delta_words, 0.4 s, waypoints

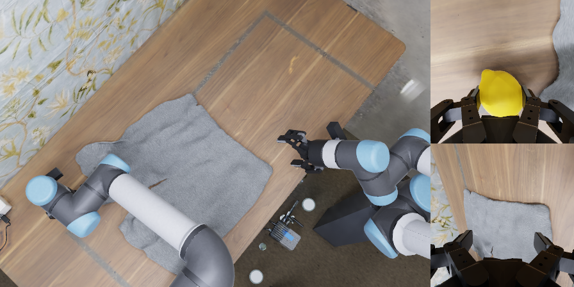R 211 1221 329, -62 75 25, 51 62 -60, 85. L -442 1375 193, -1 100 0, 76 0 65, 52. Camera 1412, 0 96 28, 100 0 0

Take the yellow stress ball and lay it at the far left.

R right 0 open 1 L right 0 tipaway 0 close 40
